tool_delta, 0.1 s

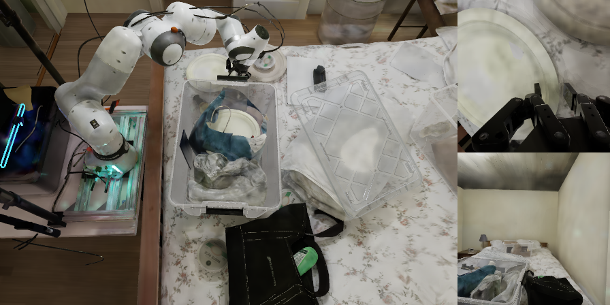R 15 1147 999, -34 93 13, 79 36 -50, 37. Camera 1196, 0 89 45, 100 0 0

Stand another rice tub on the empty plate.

R494495458500499501499
